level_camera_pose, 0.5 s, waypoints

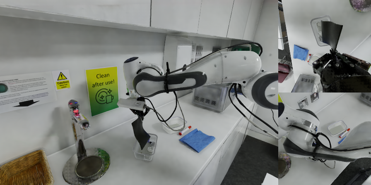R 15 386 665, 15 97 19, -89 5 45, 5. Camera 555, 0 33 94, 100 -1 0
R504597416515597519411505545005

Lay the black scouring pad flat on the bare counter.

R516592405535587535407531518000
